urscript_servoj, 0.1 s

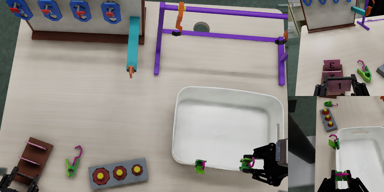R joints 76 93 -121 -113 33 -12 41, 221 -223 159, 3 72 -69, 100 -8 -4, 23. L joints 40 63 53 -92 -14 -57 45, 162 305 79, 92 -27 -28, -28 -96 0, 49. Camera 124 9 975, 28 2 -96, 7 -100 0
servoj([1.3252, 1.6178, -2.1165, -1.9734, 0.5694, -0.2036, 0.7096]) # right
rq_move(171) # right
servoj([0.7020, 1.0983, 0.9200, -1.6039, -0.2520, -0.9940, 0.7919]) # left
rq_move(76) # left

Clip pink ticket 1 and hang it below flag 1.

servoj([1.3389, 1.5803, -2.1057, -2.0303, 0.6075, -0.1330, 0.6317]) # right
rq_move(211) # right
servoj([0.7570, 1.1093, 0.8704, -1.7198, -0.2552, -0.8895, 0.7539]) # left
rq_move(112) # left
